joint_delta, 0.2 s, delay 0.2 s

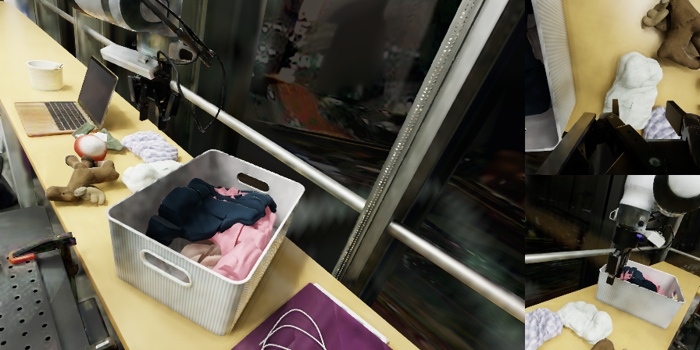R joints 23 24 5 -103 -1 128 2, 575 309 221, 0 3 -100, -45 89 3, 61. Camera 302 -410 540, 61 63 -48, 78 -59 22

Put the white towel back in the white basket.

R520532498548479472525499
